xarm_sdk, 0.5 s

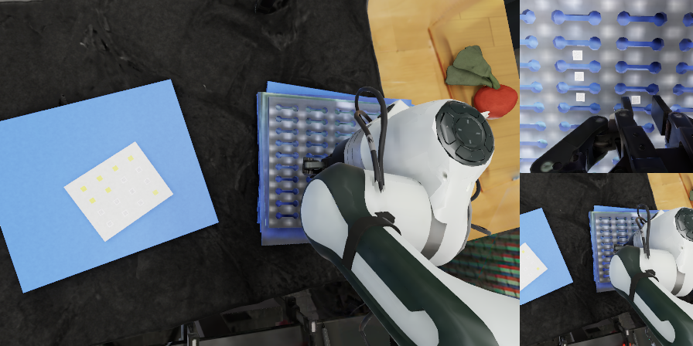R 525 -49 67, 0 0 -100, -10 100 0, 21. Camera 448 238 720, 10 -25 -96, 5 -96 26
arm.set_servo_cartesian([524.5, -49.3, 66.5, 179.9, -0.1, -174.3])
arm.set_gripper_position(215)

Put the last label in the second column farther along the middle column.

arm.set_servo_cartesian([527.2, -52.1, 63.9, 180.2, -0.1, -174.3])
arm.set_gripper_position(218)
